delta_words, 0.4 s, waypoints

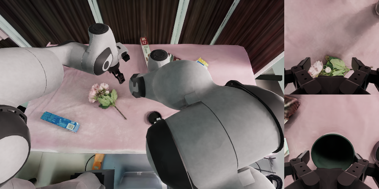R 50 802 380, 0 100 1, 2 1 -100, 85. L -163 707 418, -1 100 0, 66 0 -75, 85. Camera 857, -3 91 40, 100 3 0

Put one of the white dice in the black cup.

R right 23 up 51 near 11 ccw 1 tipleft 1 open 1 L right 10 down 3 near 11 tipaway 0 close 4
